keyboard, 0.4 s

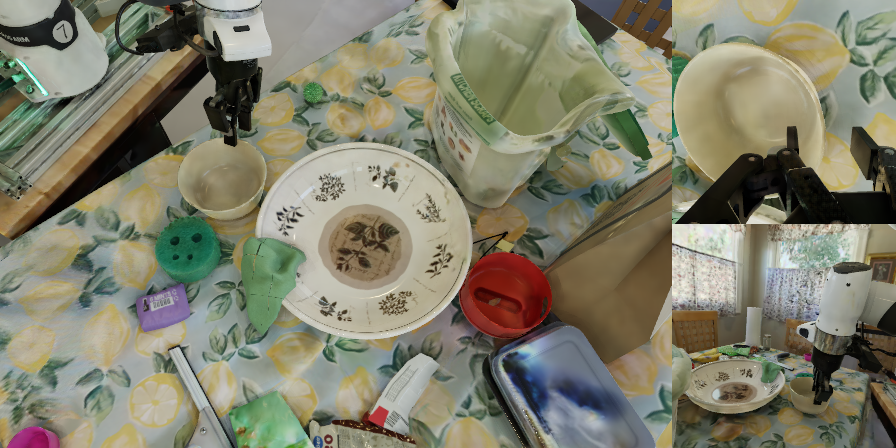R -162 619 482, -9 95 -29, 35 30 89, 44. Camera 702, 0 89 45, 100 0 0

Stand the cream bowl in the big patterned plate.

> a2 f19 s5
